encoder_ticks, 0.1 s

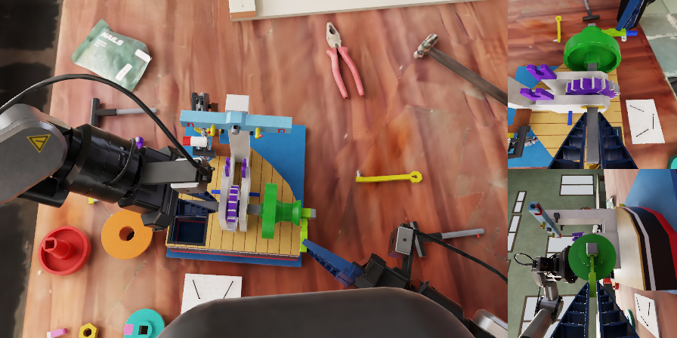R joints 26 -61 27 -123 -4 -30 20, 248 -102 137, 63 78 -2, 0 -2 -100, 9. L joints -60 67 -56 -106 -62 -57 -29, 327 53 143, -11 -70 -70, -99 16 0, 14. Camera 134 -7 775, 37 -3 -93, -7 -100 0
2346,1357,2350,644,1999,1709,2277,9,1365,2812,1411,837,1340,1401,1715,14

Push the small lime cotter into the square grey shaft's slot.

2338,1356,2349,647,1998,1715,2281,0,1365,2812,1411,837,1340,1401,1715,0
